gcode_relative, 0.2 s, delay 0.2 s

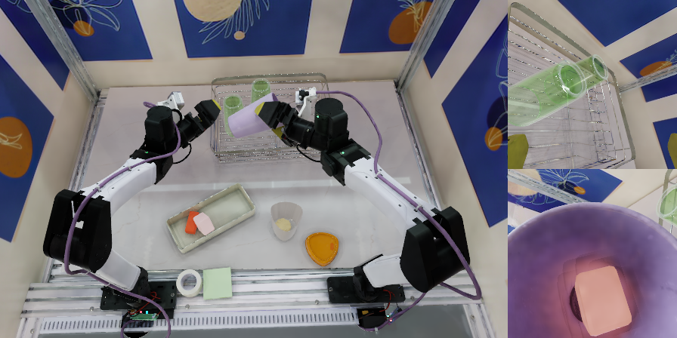R 364 -46 307, 58 79 -19, 22 -37 -90, 80. L 443 108 234, 78 -57 -26, -14 -56 82, 92. Camera -169 -18 968, 50 0 -86, -2 -100 -2

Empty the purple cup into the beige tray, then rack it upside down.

T1 G91 G1 X0.0 Y0.0 Z0.0 A0.0 B0.0 C0.0 S39.1
T2 G91 G1 X-24.2 Y-0.8 Z6.4 A-10.7 B1.1 C1.2 S92.6
